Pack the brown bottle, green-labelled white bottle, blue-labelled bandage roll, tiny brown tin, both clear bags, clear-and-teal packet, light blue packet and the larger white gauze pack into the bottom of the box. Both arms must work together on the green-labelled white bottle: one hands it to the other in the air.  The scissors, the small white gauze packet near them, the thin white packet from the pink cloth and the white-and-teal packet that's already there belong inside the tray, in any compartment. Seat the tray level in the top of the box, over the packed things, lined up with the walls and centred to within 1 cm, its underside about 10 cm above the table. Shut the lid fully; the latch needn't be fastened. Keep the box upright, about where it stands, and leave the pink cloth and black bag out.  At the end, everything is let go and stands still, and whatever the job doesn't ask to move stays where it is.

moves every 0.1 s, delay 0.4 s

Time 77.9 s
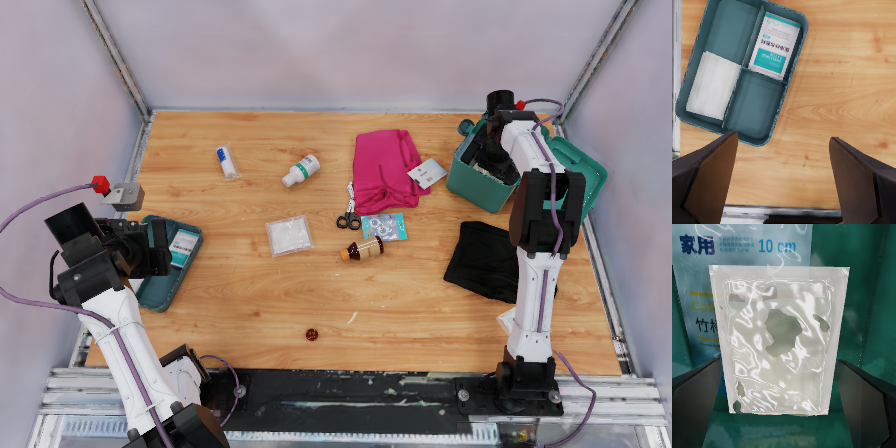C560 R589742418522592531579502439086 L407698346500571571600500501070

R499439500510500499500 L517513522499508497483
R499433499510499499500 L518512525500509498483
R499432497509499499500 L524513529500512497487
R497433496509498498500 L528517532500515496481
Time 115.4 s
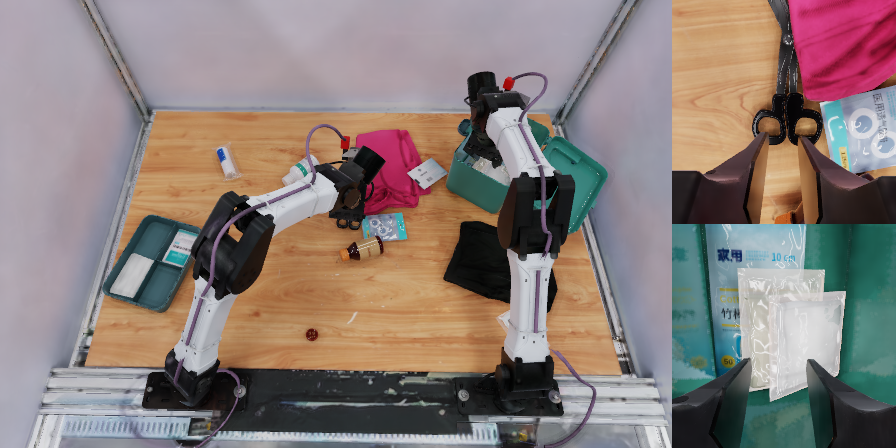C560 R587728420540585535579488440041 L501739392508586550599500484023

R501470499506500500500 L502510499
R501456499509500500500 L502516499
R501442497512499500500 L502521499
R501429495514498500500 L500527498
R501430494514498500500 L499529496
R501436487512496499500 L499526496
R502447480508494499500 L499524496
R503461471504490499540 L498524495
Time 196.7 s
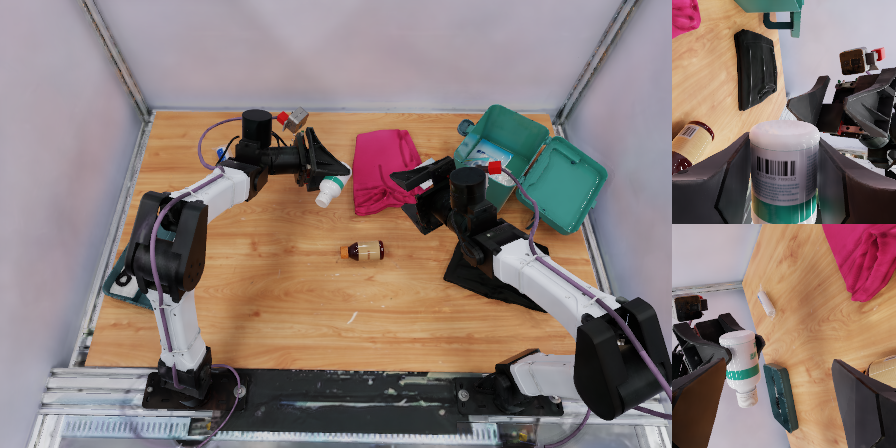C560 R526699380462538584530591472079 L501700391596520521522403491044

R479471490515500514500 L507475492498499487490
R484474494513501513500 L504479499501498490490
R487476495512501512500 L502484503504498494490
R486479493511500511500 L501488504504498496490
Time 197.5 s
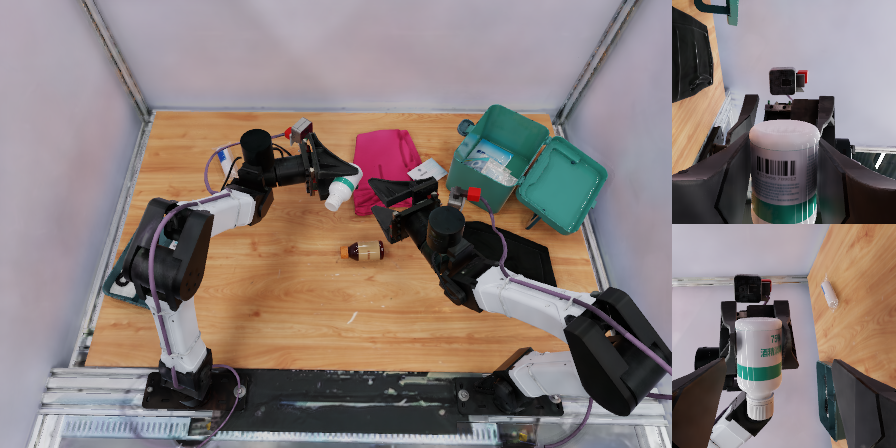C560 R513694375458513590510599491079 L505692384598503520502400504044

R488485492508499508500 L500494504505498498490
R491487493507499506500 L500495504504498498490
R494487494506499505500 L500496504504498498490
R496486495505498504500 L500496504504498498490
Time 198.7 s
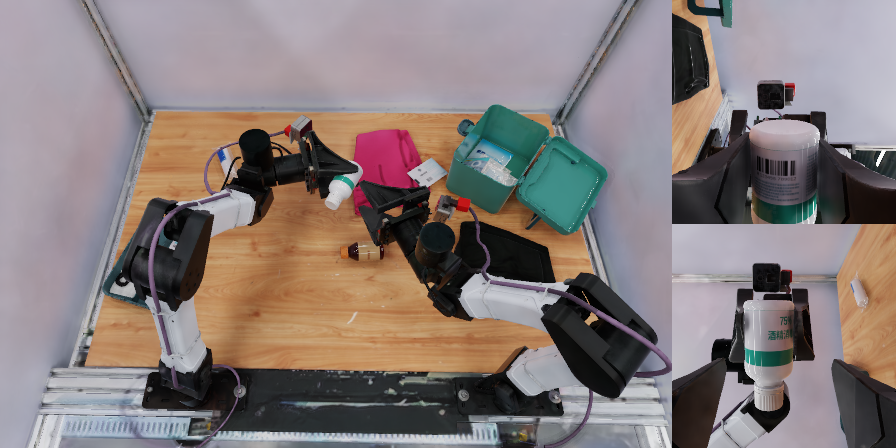C560 R509691373460501591500600499079 L505690385598501520500400501044

R497493496503498501500 L501503502
R498495497 L501503502
R498496497 L501503503
R498497498 L500503503
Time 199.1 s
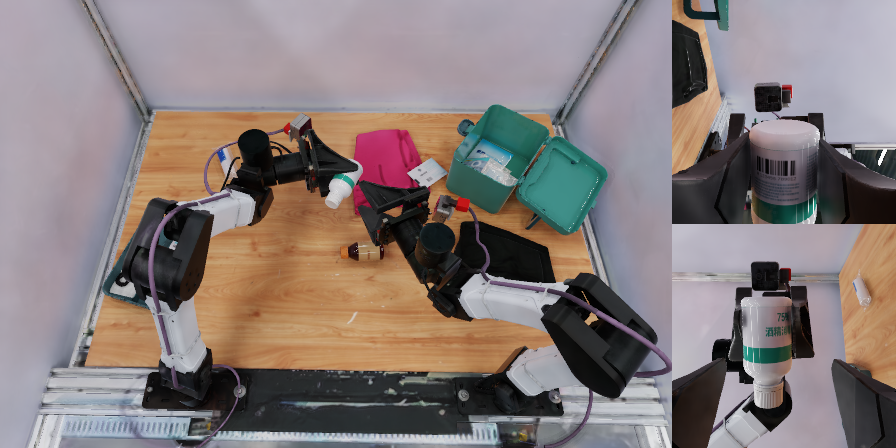C560 R508691373459499591499600500079 L505689385598499521499400499044

R499498498 L500503503
R499498498 L500503503
R499498498 L500503502
R499499498 L500503502
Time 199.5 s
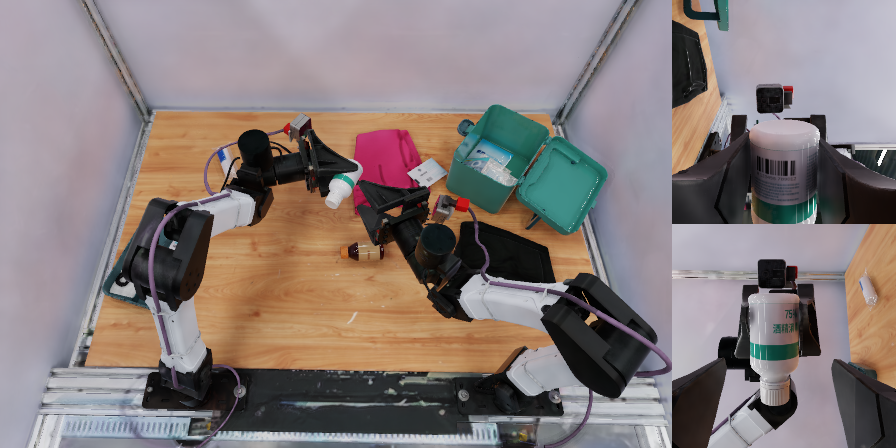C560 R508690372459498591498600502079 L505689385598499521499400499044

R499499498 L500503502
R499498498 L501503502
R499498498 L501503502
R499498498 L501503502
R499498498 L500503502
R499499498 L500503502
R499498499 L500503502
R499498499 L500503501
R499498499 L500503501
R499498499 L501503501
R499498499 L501503501
R499498499 L501503501
R499498499 L500503501
R499498499 L500503501
R499498499 L500503501
R500498499 L500503501
R500498499 L500503501
R491498503 L500503501
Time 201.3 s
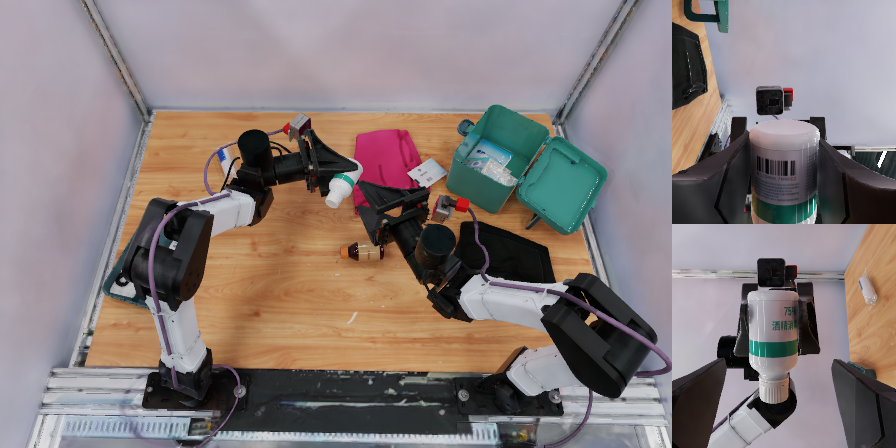C560 R508690372458498591499600502079 L505689385598499521499400499044

R484497506 L501503501
R483497508 L501503501
R481495512 L501502501
R484491513 L500502501
R485489512502502502500 L500503501
R488490511501502502500 L500503501
R490492511501502502500 L500502501
R491492512501502502500 L501503501
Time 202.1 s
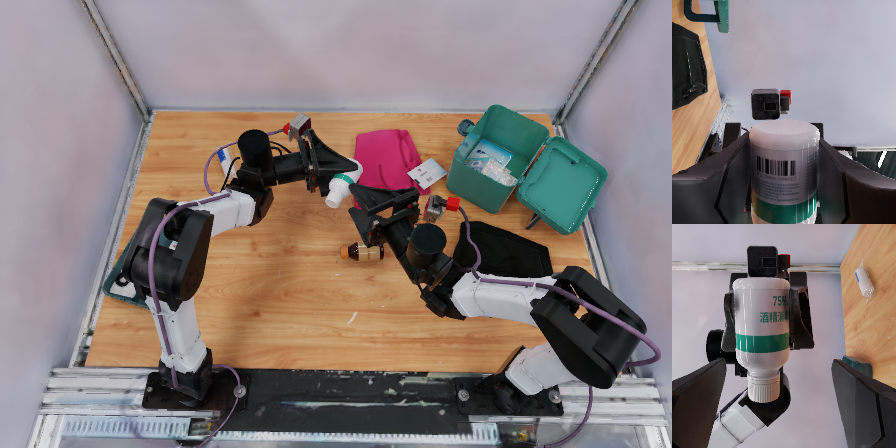C560 R503691372456499590500600501079 L505689385598499521499400499044

R490493512 L501503501
R489493511 L501503501
R491492509501502502500 L500502501
R494492508501503502500 L500503501
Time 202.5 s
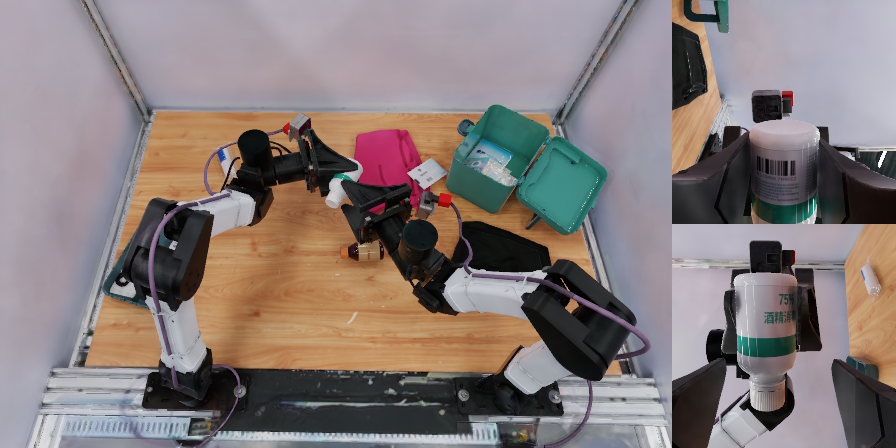C560 R499690374455498589499600501079 L505689385598499521499400499044

R497493508501503502500 L500502501
R498493508501503501500 L501502501
R498493508 L501502501
R498493508 L501503501
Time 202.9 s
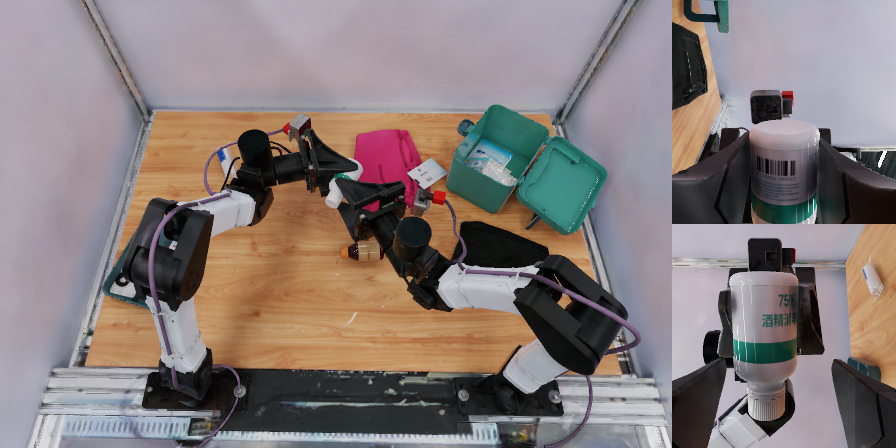C560 R497690375455499589499600501079 L505689385598499521499400499044

R498493508 L500502501
R498493508501502501460 L500503501
R498495506501502501460 L500503501
R499499504500501500460 L501502501
R500502503499501500460 L501503501
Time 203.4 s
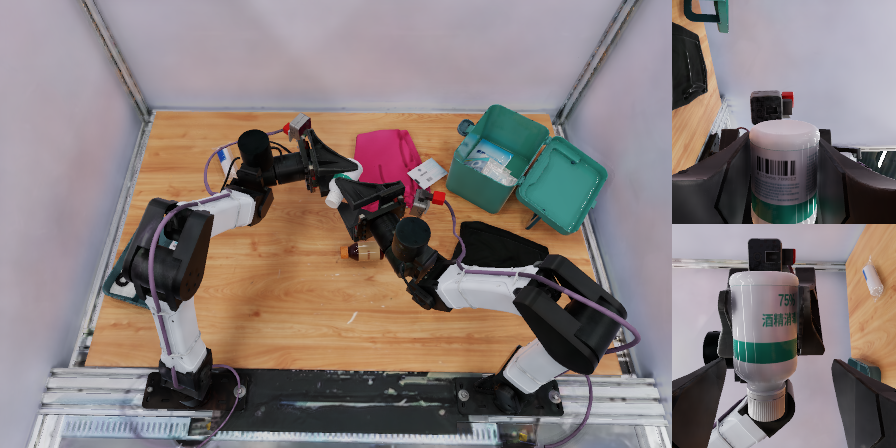C560 R497690375456498590499600502079 L505689385598499521499400499044

R500502503499501500460 L501502501
R500502503499501500460 L500502501
R500502503 L500503501
R500502503 L500503501
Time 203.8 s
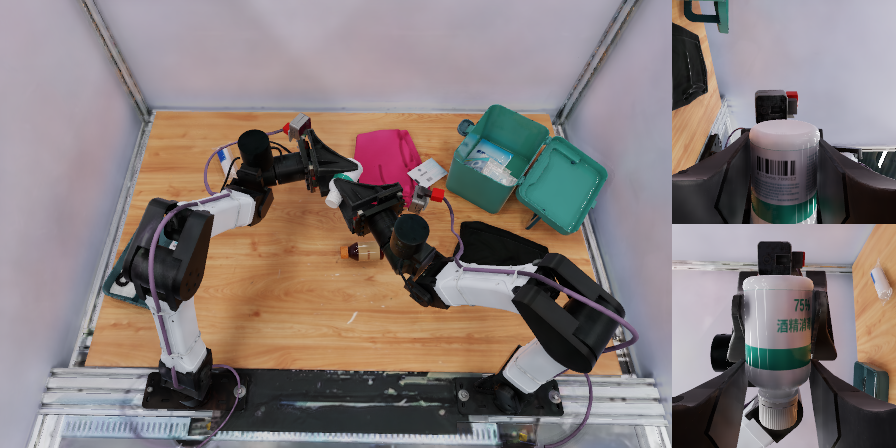C560 R496688376456496590498600503045 L505689385598499522499400499044

R500502503 L501502501
R500502503 L501502500
R501502502 L501502500
R501502501 L501502500
R501502501 L501502499
R501502501 L501502499
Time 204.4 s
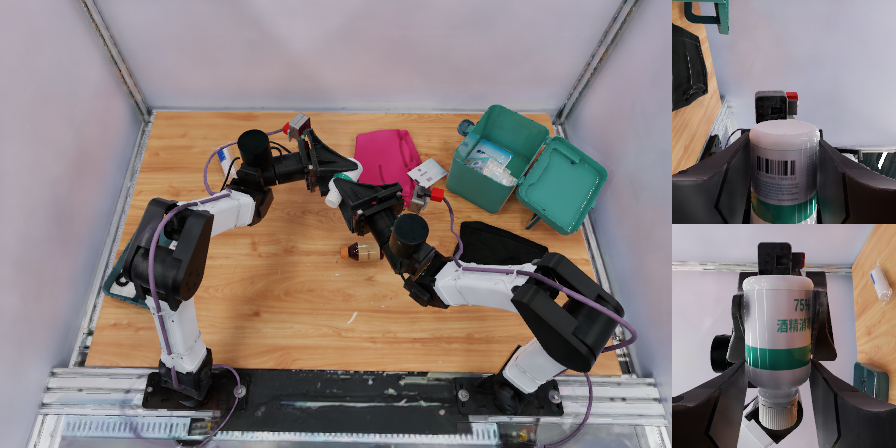C560 R496688376457497590498600503045 L505689386597499522499400499044

R501502501 L501502499
R501502501 L501502499
R501502501 L501502499
R501502501 L501502499
L501502499
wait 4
L500500500500500501526
L500500500500500501526
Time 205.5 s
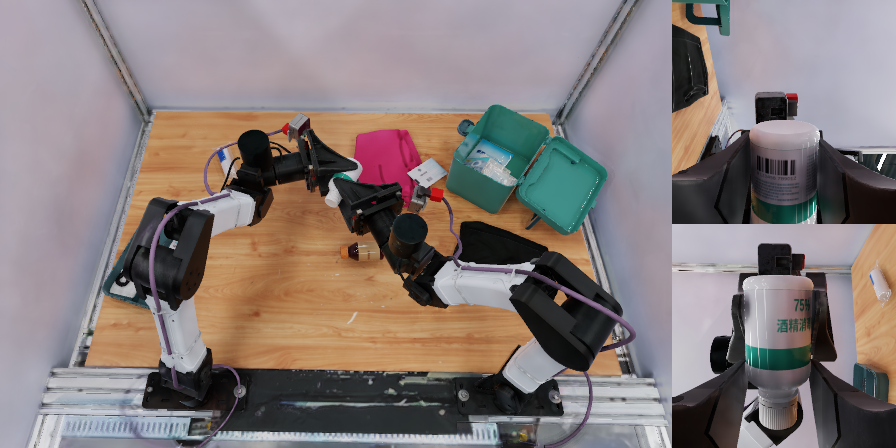C560 R496689377457497590498600502045 L505689386597499523499400500044

L500500499500500500525
R500496499
R500493499
R500492499502500502490
R501492499502500502490
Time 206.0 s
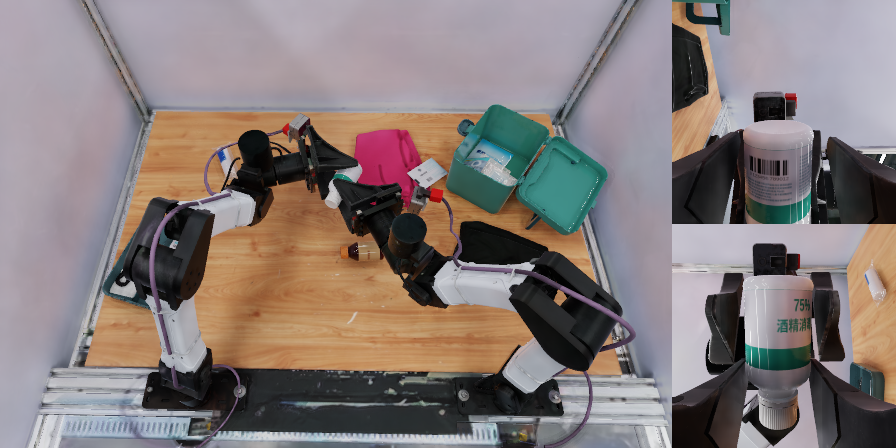C560 R496691377457500590500600500045 L505689386597499522499400500069

R501492499502500502490
R501492500502500502490
R501492499502500502490
R501492499502500502490
R500492499502500502490 L486500506
R501492499502500502490 L472500512
R501492499502500502490 L472500512
R501492500502500502490 L463501511501499504500
R501492500503500502490 L461502506502500507500
R501492499502500502490 L472502500502501507500
R510492495502500502490 L468498491504499512493
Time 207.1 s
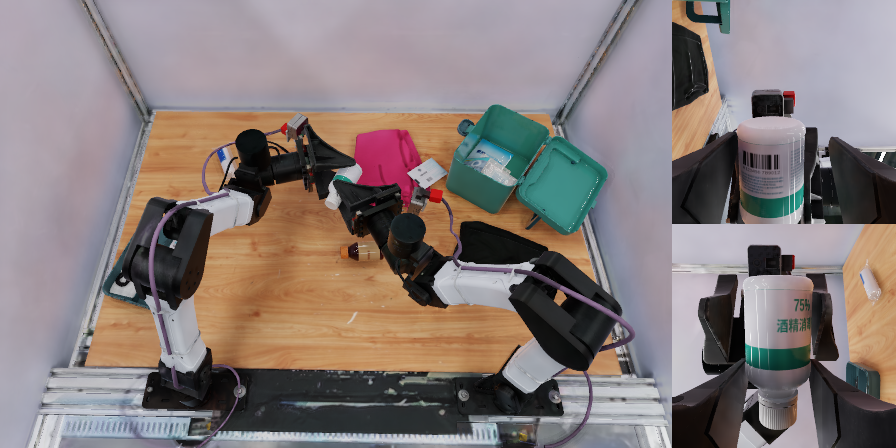C560 R496691377457500590500600500045 L502689387597499522499400500069

R519493491 L467495481507498516493
R520493491 L472494479506499515494
R531495497500500498490 L468498478506498517494
R537495506498500495490 L467509477503498519494
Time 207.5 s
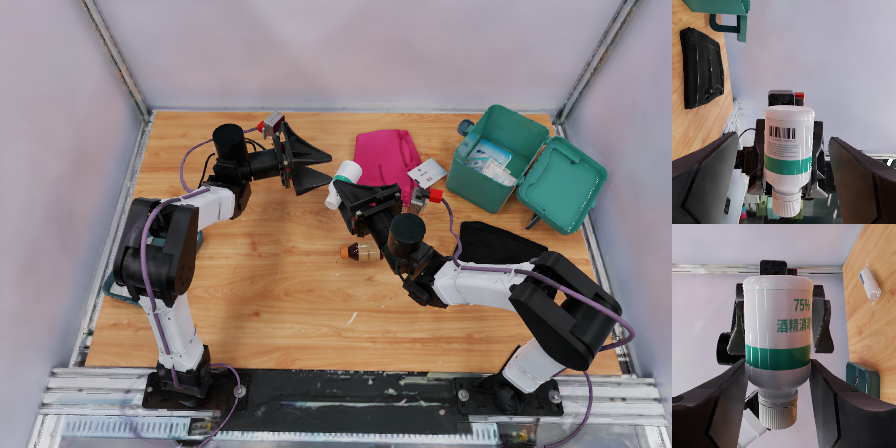C560 R496691377457500590500600500045 L491693391596504526504400501068

R536499508497499493490 L469514479500497518500
R536504510495498490490 L467510479502496519494
R531511511493497486490 L468505480504496519495
R532514514492496484490 L467502480505496520500
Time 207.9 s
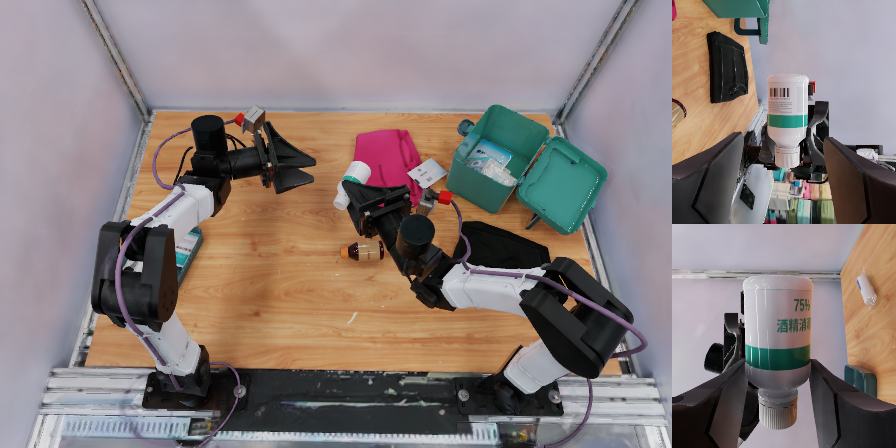C560 R502690377459501591501600500045 L482689387594515530518402492059

R521506509495496488490 L475499485504497515500
R520496511497495489490 L475499484504497515494
R520492512497494489490 L473501483504497516494
R526490517497495488490 L468501481504495518500
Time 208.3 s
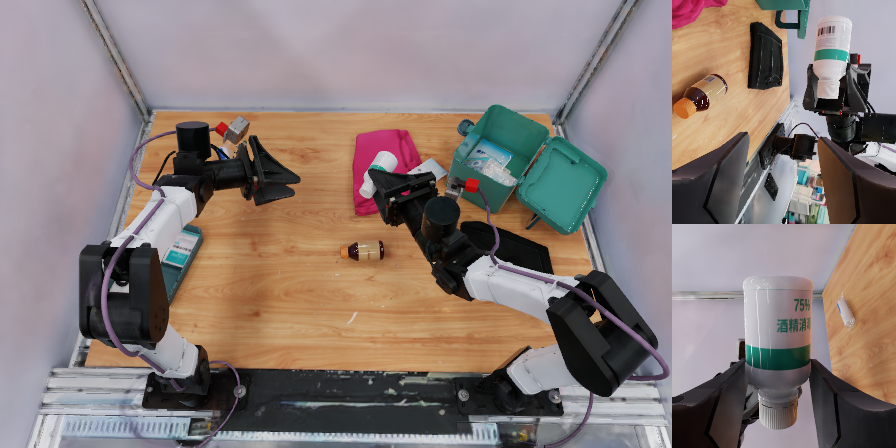C560 R515692383464510593509599492045 L473694381589530534534406493053

R522489513499496491490 L474497486504496514500
R521494512498496490490 L474496484505497515494
R521498512496495488490 L473497484504497516494
R526498518495495487490 L468499481504496518500
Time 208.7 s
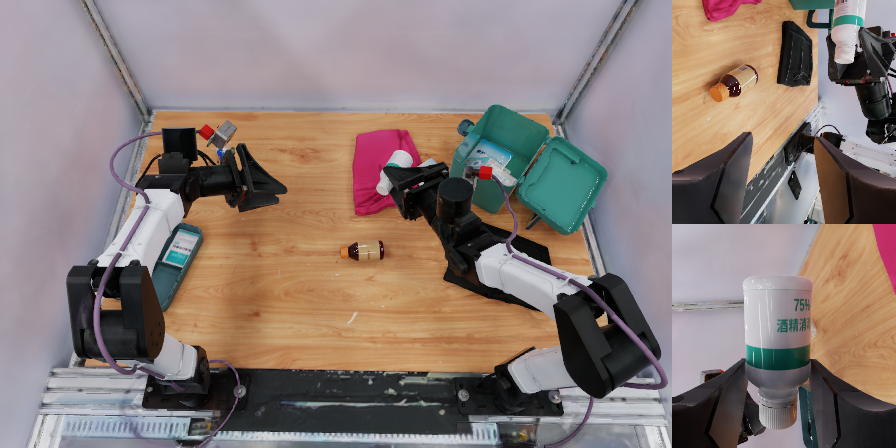C560 R526696390467524591521596482045 L465695377582542539549413491047

R522498516497497489490 L474496485504497514500
R523503515496497489490 L474496484504497514500
R522507514494496488490 L473498483504497515500
R527505520493495486490 L468499481504496517500
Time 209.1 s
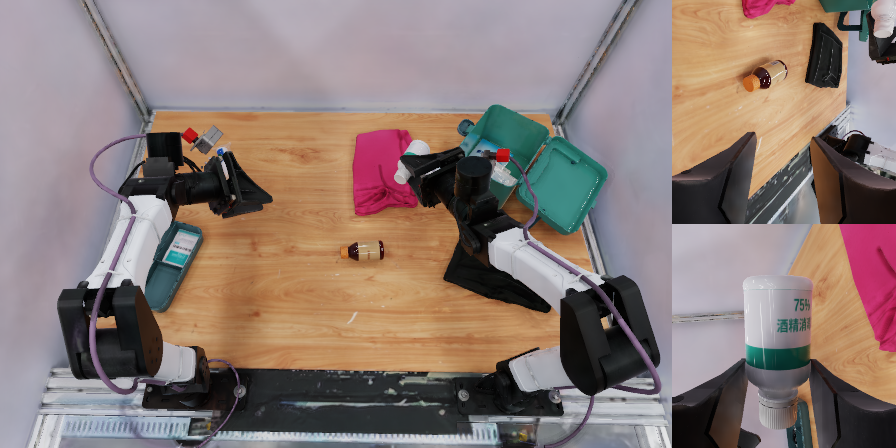C560 R533695394469531590528593478044 L458696373575550543559420490042

R523500517496496489490 L475498483503497514500
R524501516496497488490 L475499482503497515500
R523503514495496488490 L473502480502497516500
R528503520494496486490 L467504478502496517500
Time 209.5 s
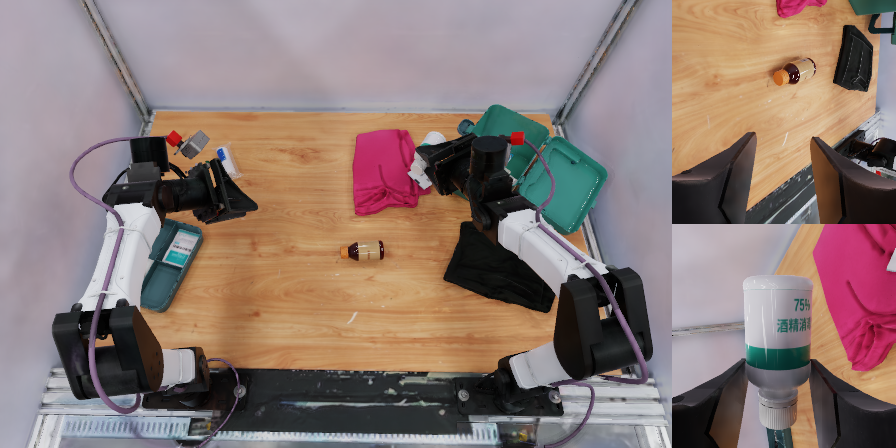C560 R542697401474540588537588471044 L450696370566557549570429489042

R523501516496496490490 L474503481501497514500
R526502515495497489490 L475505480500497514500
R525503515494497488490 L475508478499497515500
R530502521494497486490 L469510476500496517500
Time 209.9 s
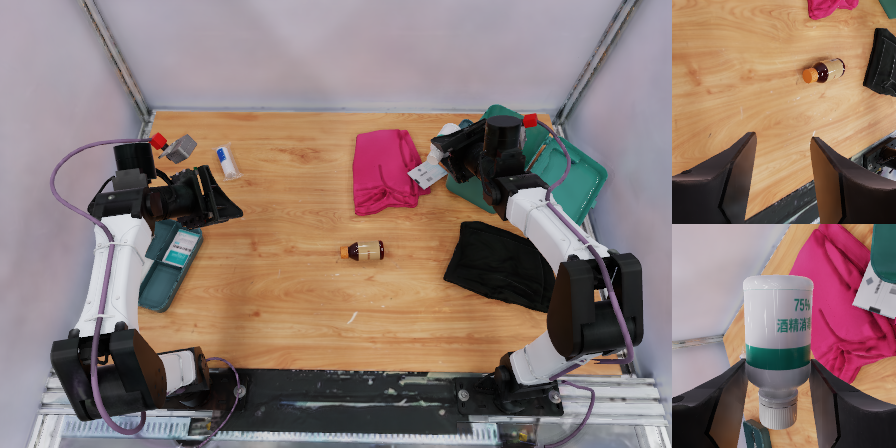C560 R551698407480548585546582465044 L443695366556563555579440489042

R524500516496497489490 L475509479499497513500
R527504514495498489490 L475509478499497513500
R529504514493498488490 L474510478499497514500
R534502522493498486490 L469512475499496516500
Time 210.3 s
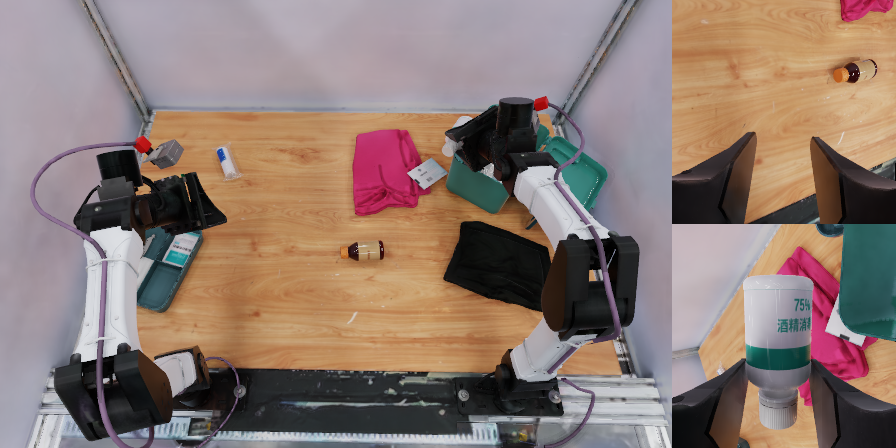C560 R561699414486555582554574460044 L435695363544567560587452489042

R528501517495499488490 L478510478498497513500
R531504514494499487490 L477509479499497513500
R531506513493500487490 L476510479498497514500
R535503519493500486490 L471511477499496515500
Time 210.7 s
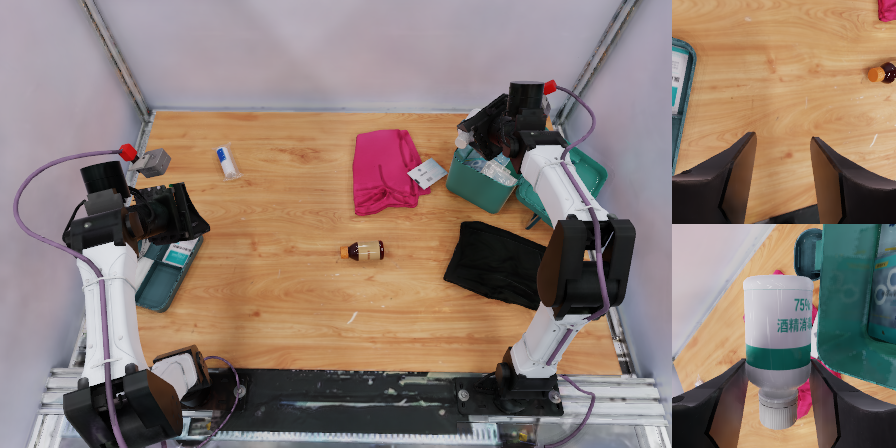C560 R569700420491561579560566456044 L427695359532569564593464492042

R531503515495500488490 L477509480498497512500
R529505509494500489490 L481508482498498511500
R524504505494500490490 L484509484497499509500
R520500508495499490490 L485510484497498508500
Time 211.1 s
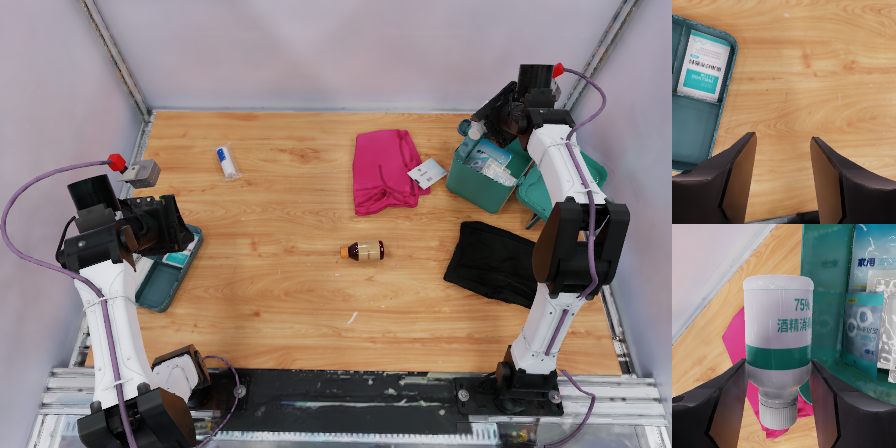C560 R577701427497566575567557452044 L419696355520570568597477495042

R519499508496500491490 L486509485498498507500
R517501505496500492490 L490508487498499506500
R516502502497500494490 L492507489498499505500
R515501502497500494490 L493506490497500505500
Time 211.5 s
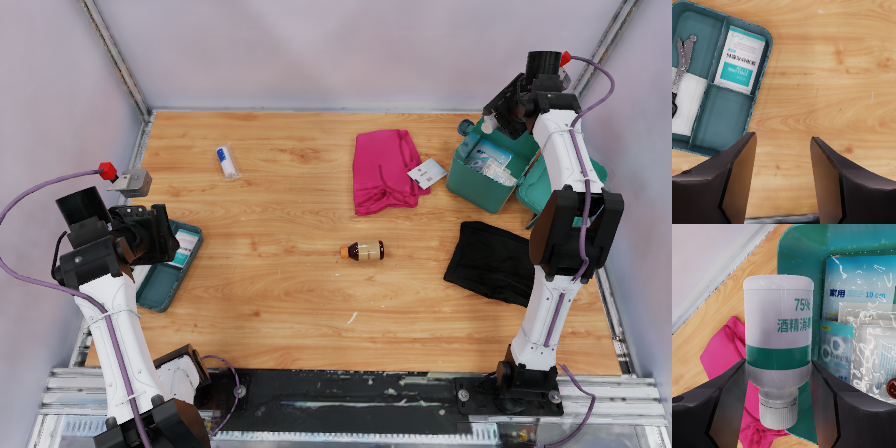C560 R586702432505570571571548448044 L412696351509570571599490498042

R514500502498500495490 L492506491497499504500
R514498504498500495490 L492506491498499504500
R513498504498500495490 L492506491498499503500
R510498502499500496490 L495506492498499502500
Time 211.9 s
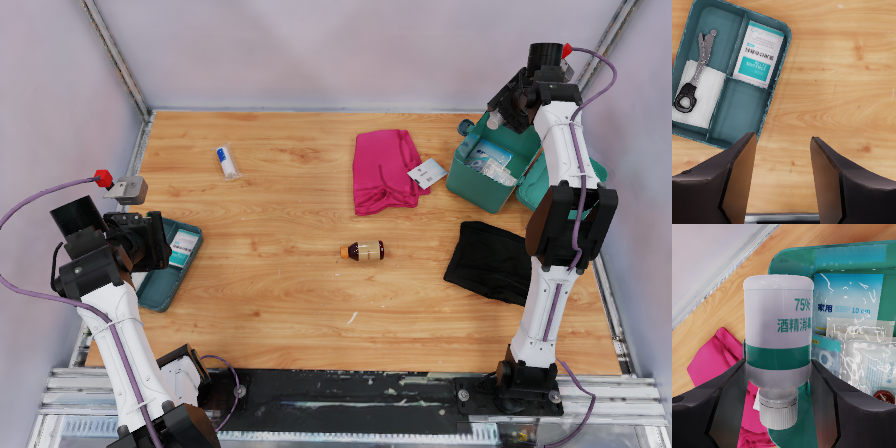C560 R589703434508572569573543447044 L410697349504570571600495499042

R508499500499500496490 L497505494
R506499497499500497490 L500505495
R505498498 L500505496
R505498499 L500505496
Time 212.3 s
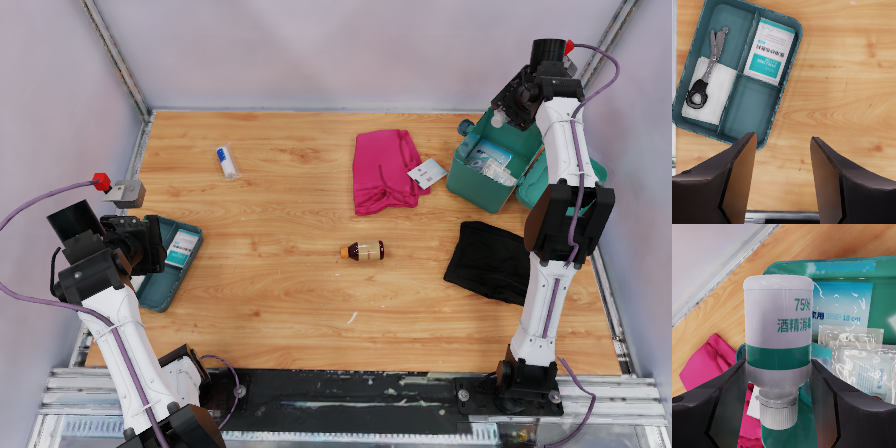C560 R592703436511573568574540446044 L407697348500570572600499501042

R505497499 L500504496
R505497500 L500505496
R504497500 L500505496
R504497500 L500504496
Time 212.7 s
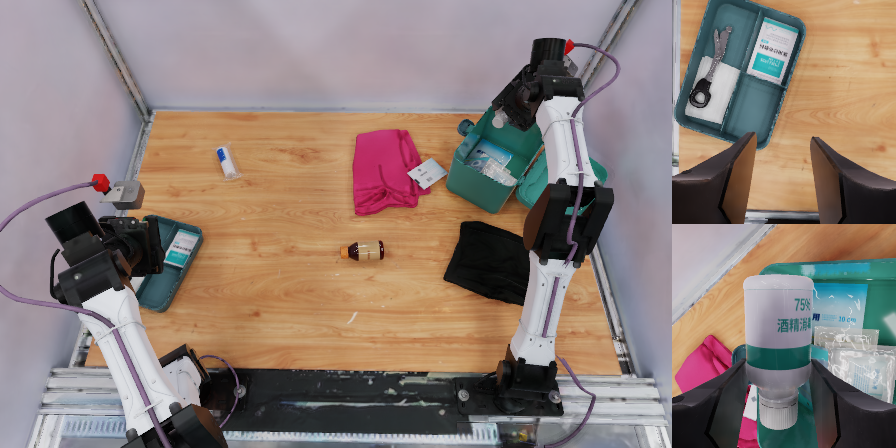C560 R592704435511574567574538445044 L407697347500570572600499501042

R505497500 L500504496
R504497500 L500504496
R504497500 L500504496
R504497500 L500504496
R504497500 L500504496
R504497500 L500504496
R504497500 L500504496
R504497500 L501503497
R504497500 L501502498
R504497500 L501501498
R504497500 L501501498
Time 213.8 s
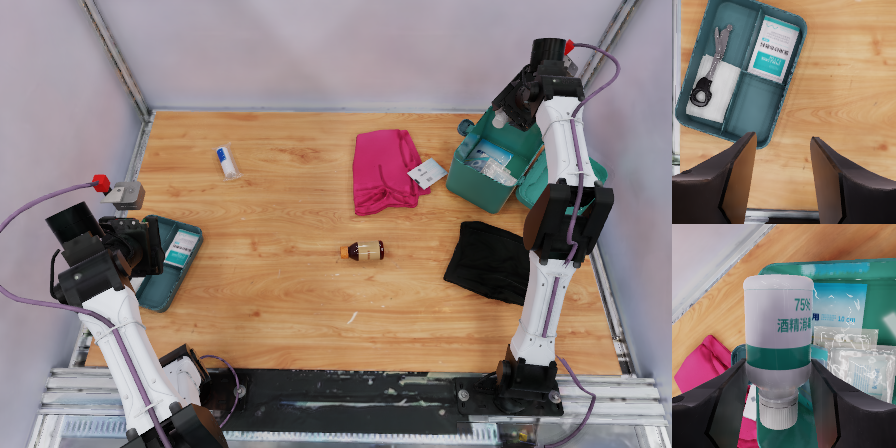C560 R592704435511574567574538445044 L407698347500570571600500501042

R503497500 L501501498
R504497500 L501501499
R503497500 L501501499
R503497500
R503497500
R503497500
R502497500
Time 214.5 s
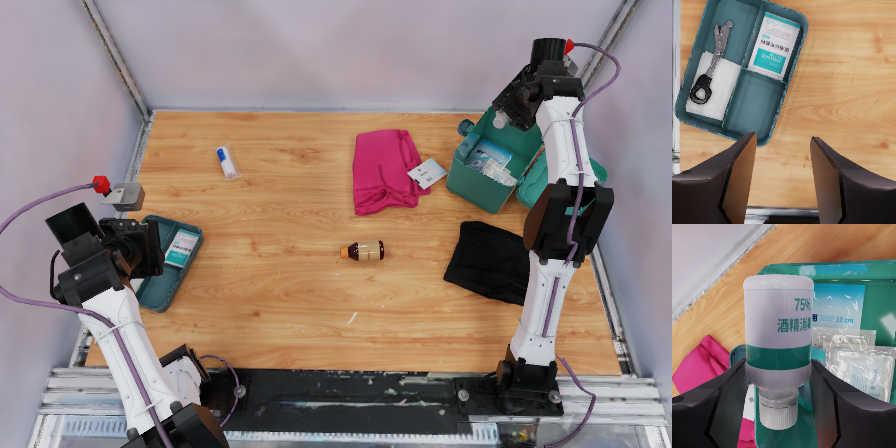C560 R593704435512574567575537445044 L407698347500571571600500501042

R502497500
R501497500
R501497500
R500497500
R500497500
R500497500
R500497500
R500497500
R500505501500499500490
R500512502499498500490
R500522502497498500490
R499532503496498500490
R498543503495498501490
R498552503494499501490
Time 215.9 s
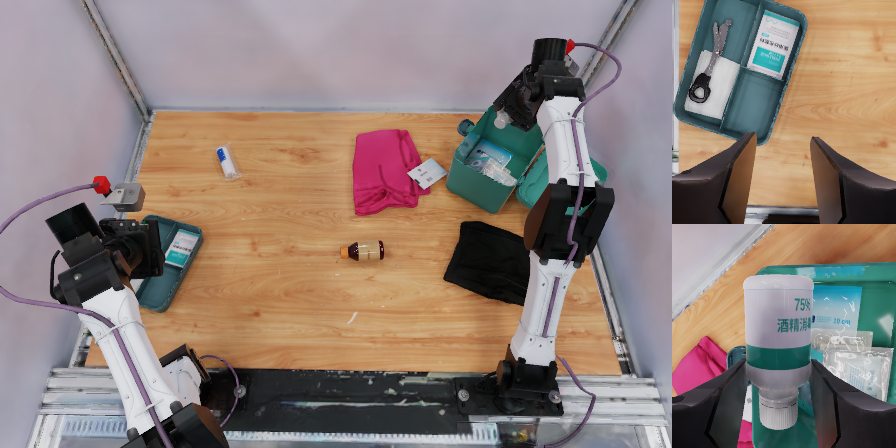C560 R593704435512574566575537445044 L407698346500571570600499501042

R498556504494499502490
R498555504495499502490
R498539505497499501490
R498534505
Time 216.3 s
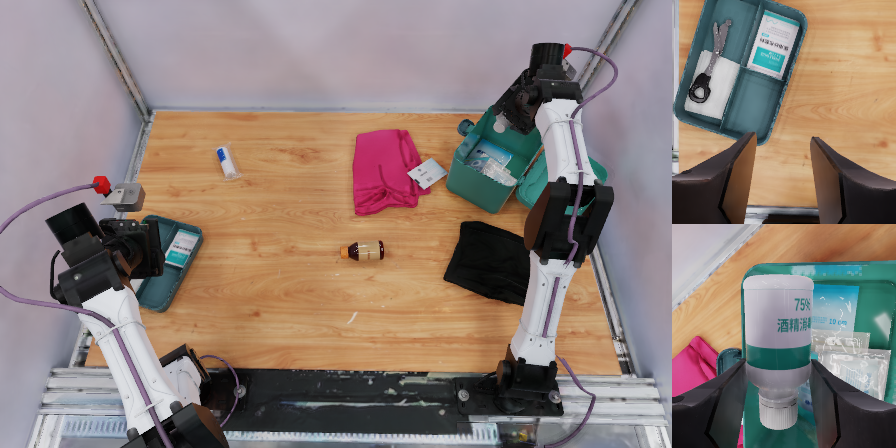C560 R594709435512575565576535445044 L407698346500571570600499501042

R498529505
R498529504
R497529502499499501490
R498525503
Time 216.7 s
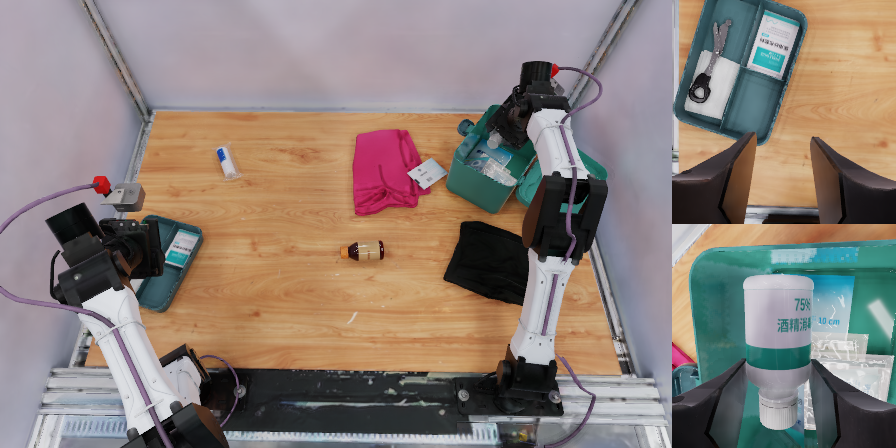C560 R594722435512579560576532443044 L407698346500571570600499501042

R497523504
R497525502
R497523500
R497523499
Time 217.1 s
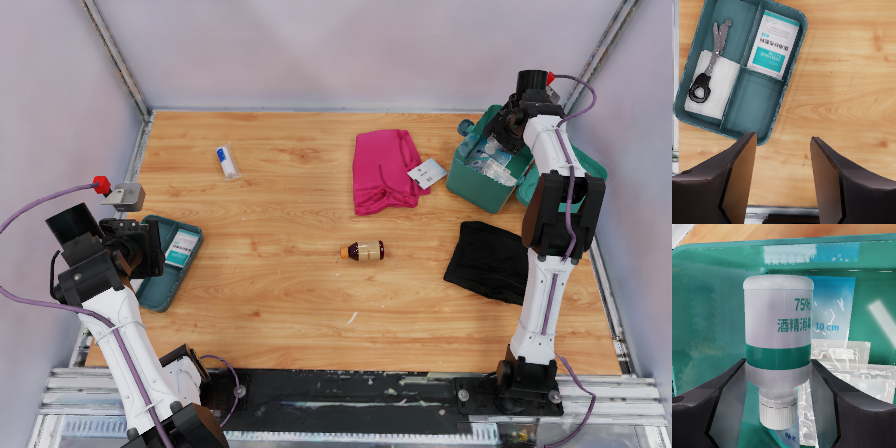C560 R594727435512579560576532443044 L407698346500571570600499501042

R497522499
R497523500
R497521500
R497520499
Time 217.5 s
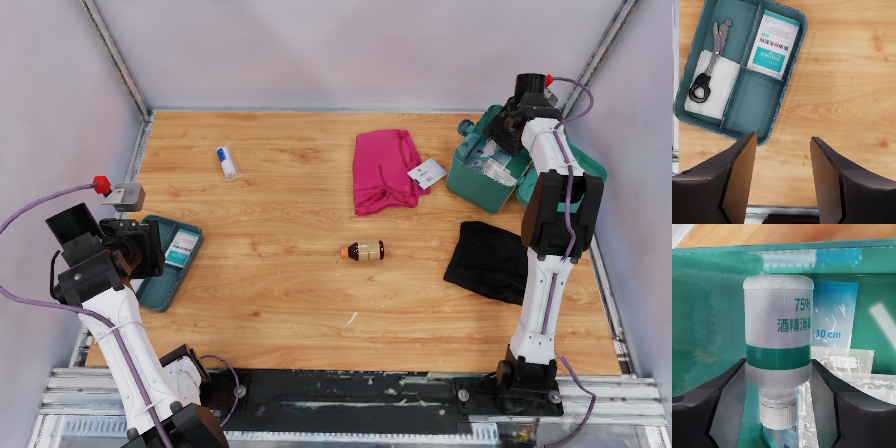C560 R594730436512578561576532444044 L407698346500571570600499501042

R497518498497499501490
R497517498497499501490
R497515498
R497514498498499501514
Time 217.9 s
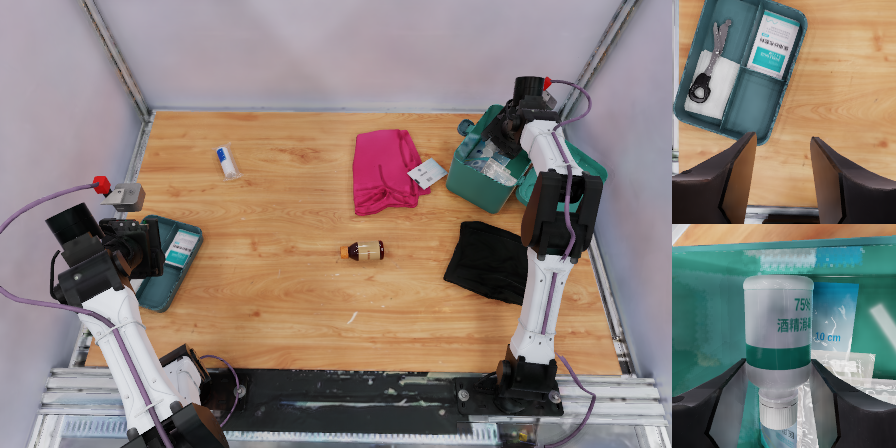C560 R594732436512578561576533444044 L407698346500571570600499501042

R497513499498499501513
R497512499498499501513
R497513498
R496513497498499502500
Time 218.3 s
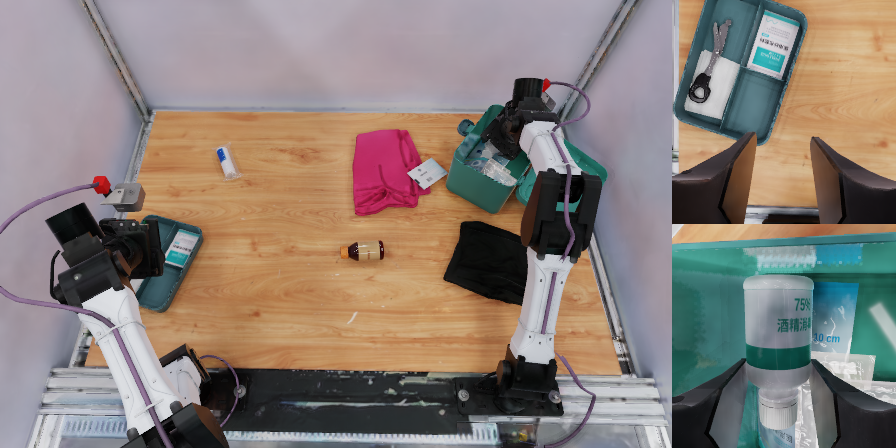C560 R594733436512579561576532444044 L407698346500571570600499501042

R496513497497499502500
R497513497497499501500
R496514496497499502500
R496514496497499502500
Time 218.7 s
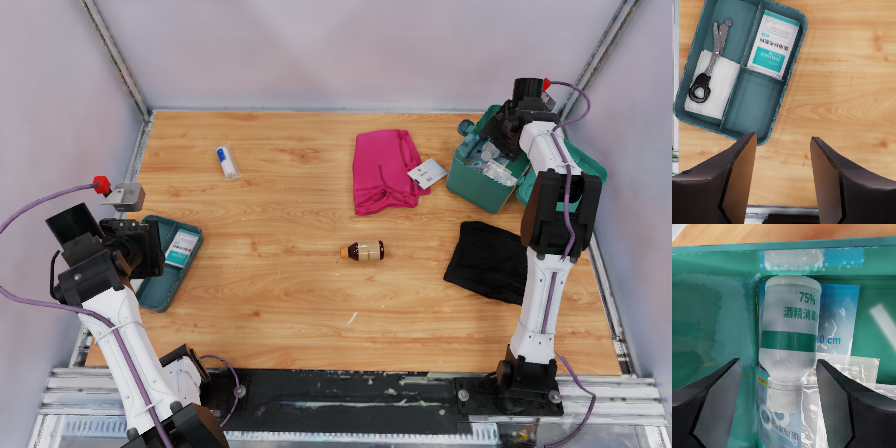C560 R594733436512578561576532444056 L407698346500571570600499501042

R496514496497499502500
R496514496497499502500
R496514496497499502500
R496514496497499502500
R497513496497499501500
R497513496497499501500
R498509497
R498504498
R498502499
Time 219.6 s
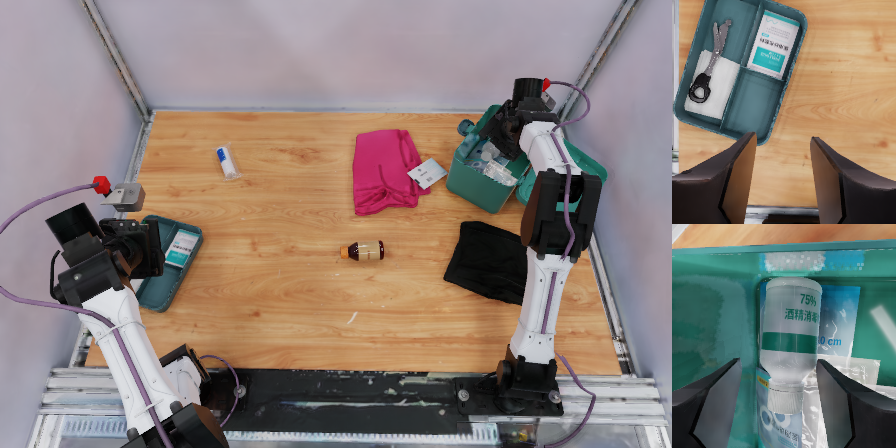C560 R594733437512578561576533444056 L407698346500571570600499501042

R498502499
R498502499
R498502499
R498502499
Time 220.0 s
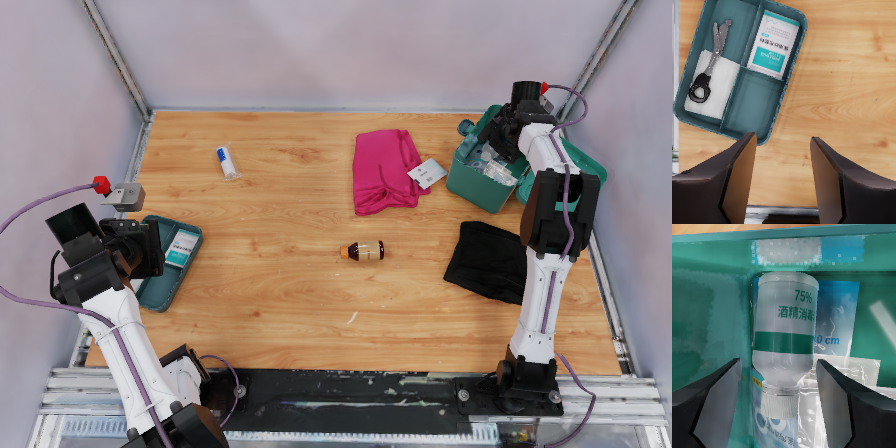C560 R594736436511579560576532444056 L407698346500571570600499501042

R499502499
R499502499
R499502499
R499502499
R499502499
R499502499
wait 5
R500485499502500500500 L502504514499499500500
R500471499504500500500 L504508528499497500500
R500456499506500500500 L504512541499495500500
R500455499506500500500 L498511536499493501500
R500441499508500499500 L492511538499489501507
R500428500510500499500 L491508541501487502507
R500417501512500498500 L495507547501488503505
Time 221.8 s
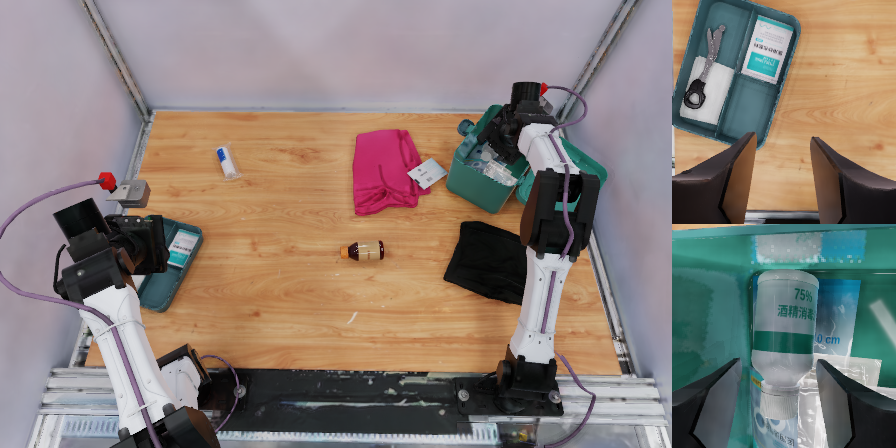C560 R593736436511580560576532444056 L410699350502571570600499498042

R501424503512500498500 L495503538502490503500
R501434503511500499500 L491496527504491503500
R500438499510499499500 L491490532506491504505
R498439496509498499500 L493491543506491504505
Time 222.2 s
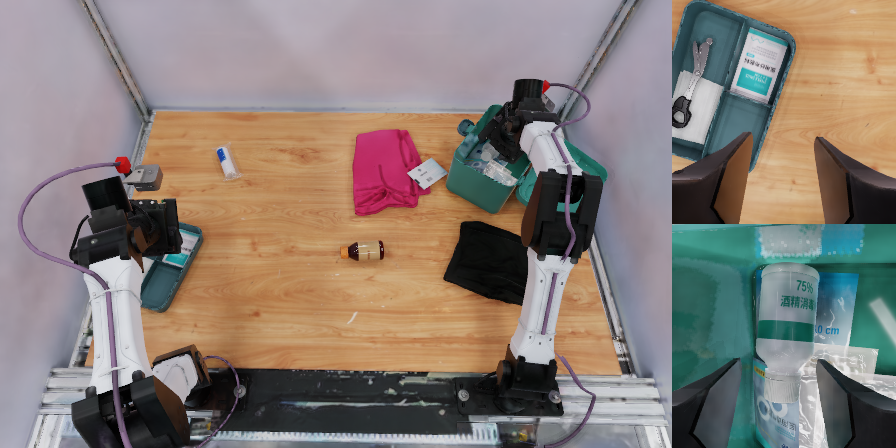C560 R593732434510580560576532444056 L411705360501576565600497502048

R497431494511497498500 L496497553504490503500
R498432496511498498500 L496496545505492503500
R497430494512496498500 L495494545506490503500
R495435490511495498500 L495491547506490503500
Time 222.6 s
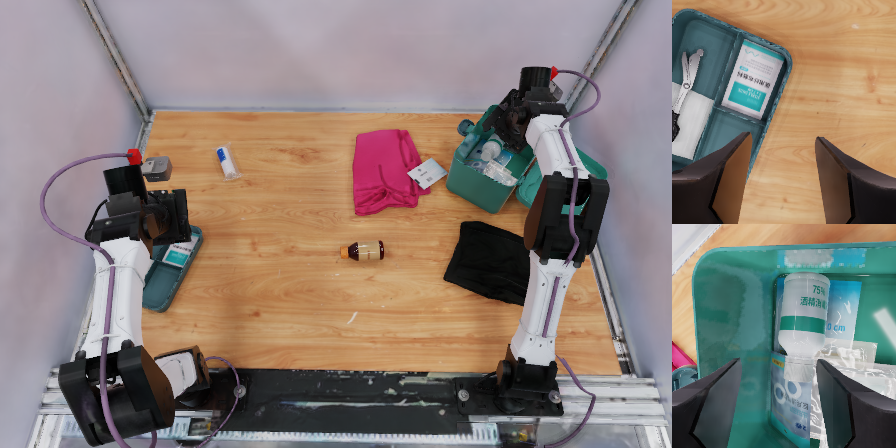C560 R593722435510577564577534446056 L412710367498578563600497507050

R493439487510493498500 L497493556506490503500
R494448487509495498500 L497494547505492503500
R492456482507493498500 L497496544505491503505
R490465478506491497500 L496495545505491503505
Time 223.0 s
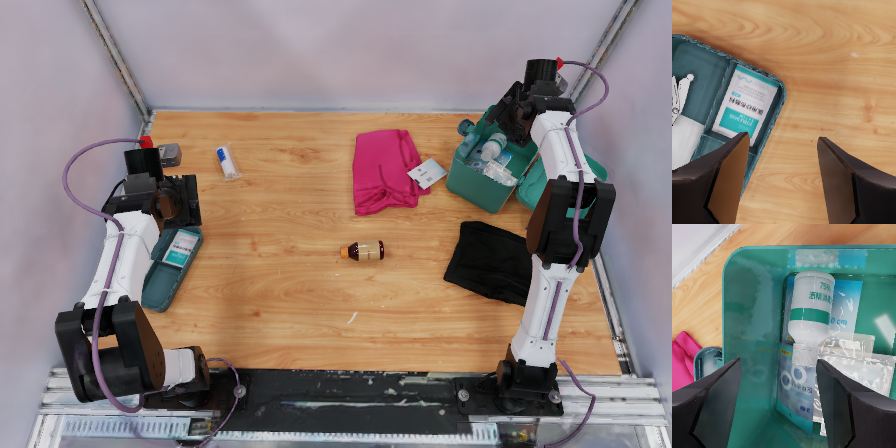C560 R592714434509574567578536449056 L414714377496580560599497511052

R488468476506489497500 L498495554505490503500
R490468482507491498500 L498495545505492503500
R489465484509490497500 L499498544504491503500
R487467482509488497500 L498497544504491503500
